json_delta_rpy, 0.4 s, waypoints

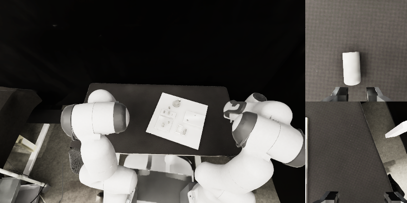R 419 -468 158, 0 0 -100, -28 -96 0, 53. L 373 322 78, -1 0 -100, 81 -58 -1, 21. Camera -145 49 1152, 57 4 -82, 7 -100 1

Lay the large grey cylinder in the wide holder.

{"right": {"position": {"x": 0.1, "y": 0.7, "z": 0.0}, "rotation": {"roll": 0.1, "pitch": 0.1, "yaw": 0.5}}, "left": {"position": {"x": 0.8, "y": 14.9, "z": -15.7}, "rotation": {"roll": 0.2, "pitch": -0.3, "yaw": 0.6}}}
